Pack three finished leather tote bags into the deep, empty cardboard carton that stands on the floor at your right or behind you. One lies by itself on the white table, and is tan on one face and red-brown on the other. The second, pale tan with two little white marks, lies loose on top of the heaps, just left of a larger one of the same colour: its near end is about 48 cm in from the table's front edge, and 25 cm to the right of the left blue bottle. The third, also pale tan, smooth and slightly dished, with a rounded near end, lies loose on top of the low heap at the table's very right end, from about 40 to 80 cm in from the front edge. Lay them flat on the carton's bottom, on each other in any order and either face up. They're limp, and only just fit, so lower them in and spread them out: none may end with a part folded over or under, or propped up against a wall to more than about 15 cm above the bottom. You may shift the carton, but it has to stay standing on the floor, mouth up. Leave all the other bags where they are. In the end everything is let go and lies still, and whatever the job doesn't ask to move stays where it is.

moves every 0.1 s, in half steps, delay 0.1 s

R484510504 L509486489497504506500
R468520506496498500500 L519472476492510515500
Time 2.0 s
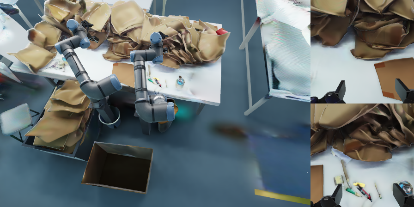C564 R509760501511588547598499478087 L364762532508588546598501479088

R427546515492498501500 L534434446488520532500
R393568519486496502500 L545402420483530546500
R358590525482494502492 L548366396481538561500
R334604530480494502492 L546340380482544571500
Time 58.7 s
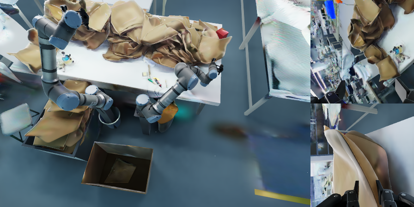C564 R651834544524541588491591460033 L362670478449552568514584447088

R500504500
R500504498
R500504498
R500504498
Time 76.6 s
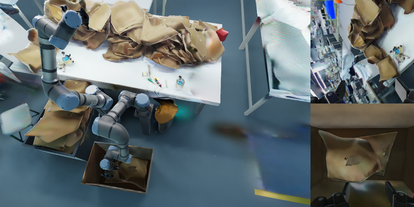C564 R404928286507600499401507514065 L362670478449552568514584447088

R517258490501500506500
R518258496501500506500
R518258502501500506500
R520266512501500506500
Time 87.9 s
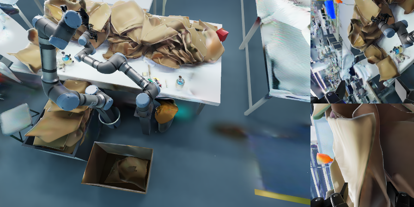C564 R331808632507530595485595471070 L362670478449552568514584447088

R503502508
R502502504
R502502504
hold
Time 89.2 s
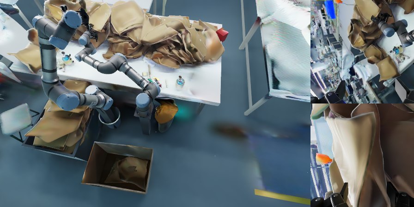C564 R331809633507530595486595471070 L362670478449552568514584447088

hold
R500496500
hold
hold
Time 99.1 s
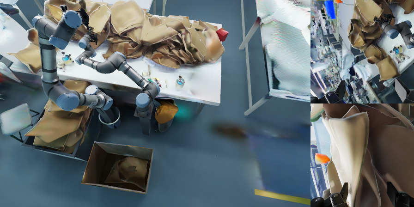C564 R331812625507530595485595471070 L362670478449552568514584447088

R498498452500500500485
R500488466500500500485
R502478480500500500470
R505470489500500500470
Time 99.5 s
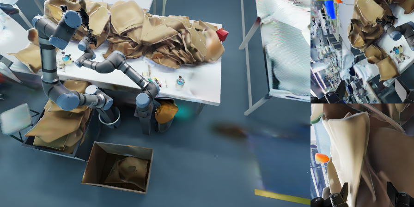C564 R330812619507530595486595471065 L362670478449552568514584447088

R505468495500500500463
R506466499500500500469
R504466503500500500463
R505466505500500500469
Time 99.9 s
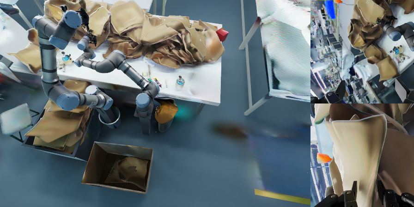C564 R331809618507530595486595471035 L362670478449552568514584447088

R505470505500500500469
R505476505500500500476
R505480505500500502480
R504486503500500502481
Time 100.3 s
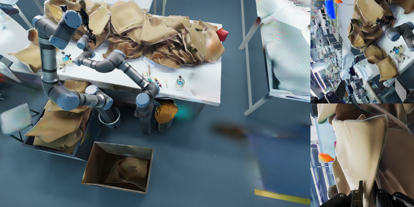C564 R331806618507530595486595471019 L362670478449552568514584447088

R504488503500500502481
R504492503500500500482
R504494503
R504496503
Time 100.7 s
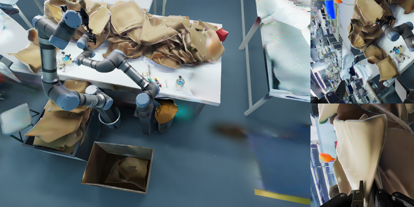C564 R331805618506530595485595471017 L362670478449552568514584447088

R502496502
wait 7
R503482496498498500490
R505464491494496501490
R508430483488490501490
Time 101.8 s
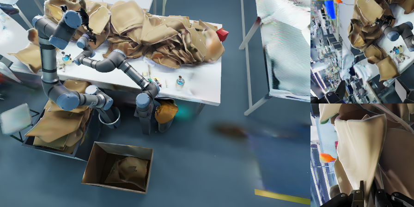C564 R331803619506530595486595471015 L362670478449552568514584447088

R511402475482486502485
R516380466478482503487
R519364459474482501489
R529352452474480503490
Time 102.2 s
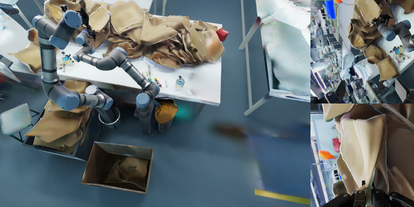C564 R332793616501536593487592464010 L362670478449552568514584447088

R536346445472480503490
R552336433470480504490
R565326422470480504490
R576318412468482504490
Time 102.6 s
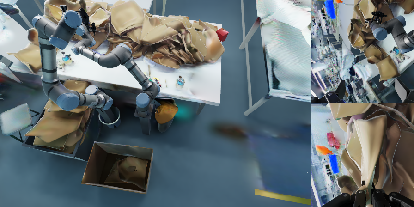C564 R336774610493547588489588453010 L362670478449552568514584447088

R583312405468482504490
R589314403468482504490
R595316400468482504490
R604330395466482506490
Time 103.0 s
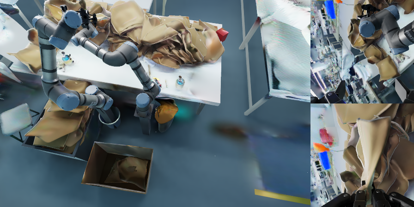C564 R346752600486558580493580441010 L362670478449552568514584447088

R616346392464482504490
R631372386462482504490
R643392382460484503490
R659420376458484503490
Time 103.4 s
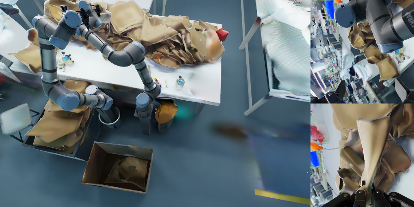C564 R359733587480569570496571429010 L362670478449552568514584447088

R670442371458484501490
R682460368456484501490
R687476365454484499490
R691482364454484499490
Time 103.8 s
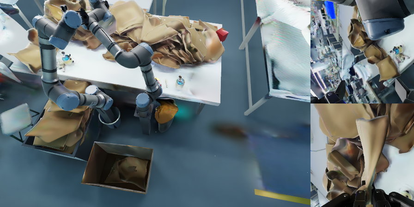C564 R379725573475580555501557418010 L362670478449552568514584447088

R693484364454486499490
R686486369456486499490
R680486374456486499490
R648490394464488500490
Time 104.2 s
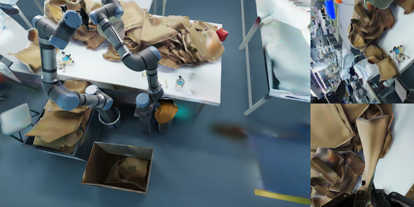C564 R403723557473589537507540409010 L362670478449552568514584447088

R621490413470490500490
R579492440480494500490
R548494464488496499490
R524496481494498501490
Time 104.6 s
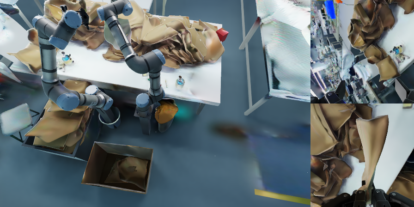C564 R418722546472593524511527404010 L362670478449552568514584447088

R511498491
R503498496
hold
hold
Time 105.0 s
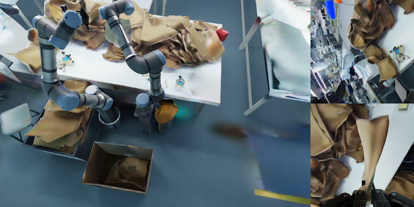C564 R420722544471593522511526404010 L362670478449552568514584447088

hold
hold
hold
hold
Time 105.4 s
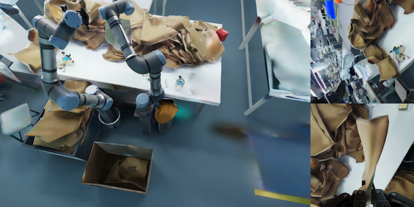C564 R421722544471593522511526404010 L362670478449552568514584447088

hold
hold
hold
hold
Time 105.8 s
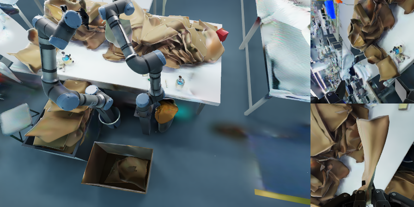C564 R420722544471593522511526404010 L362670478449552568514584447088

hold
hold
hold
hold
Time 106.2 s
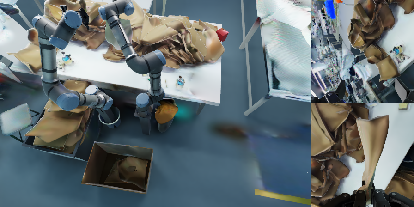C564 R420722544471593522511526404010 L362670478449552568514584447088

hold
hold
hold
hold
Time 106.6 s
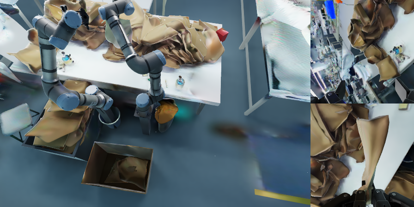C564 R420722544471593522511526404010 L362670478449552568514584447088

hold
hold
hold
hold
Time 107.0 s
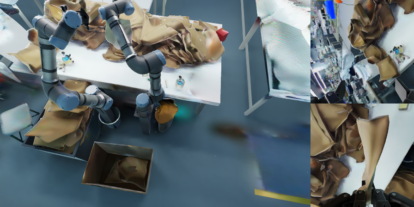C564 R420722544471593522511526404010 L362670478449552568514584447088

hold
R519500492500502500490
R536500484500504500490
R582500462498512500490
R622500445498516502490
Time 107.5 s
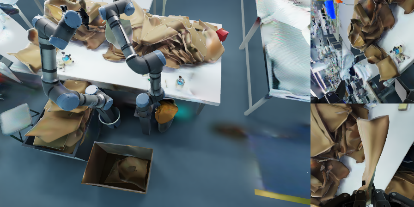C564 R422722543471593522511526404010 L362670478449552568514584447088

R662500426496522502490
R691502411496526502490
R708502403496530502490
R717504398497530504490
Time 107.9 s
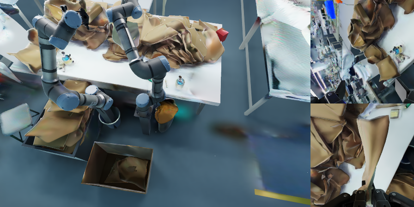C564 R440721536473593523502525403010 L362670478449552568514584447088

R721504393497532504490
R723504393497532504490
R725504391497532504490
R725504391497532504490
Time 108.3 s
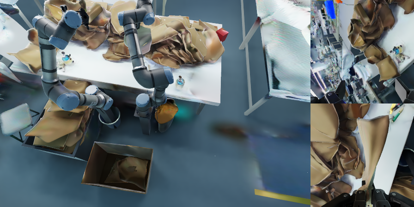C564 R466722524474593525489523403010 L362670478449552568514584447088

R722504389496530502490
R720504385496530502490
R718502381496530502490
R715502378497532504490
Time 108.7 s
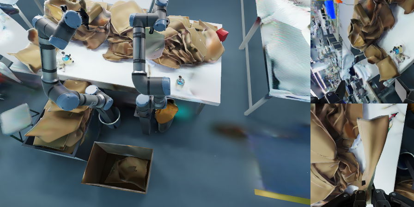C564 R493722511477593527477522405010 L362670478449552568514584447088

R710502370497532504490
R705500365497532504490
R696502356497532504490
R689502347497532504490
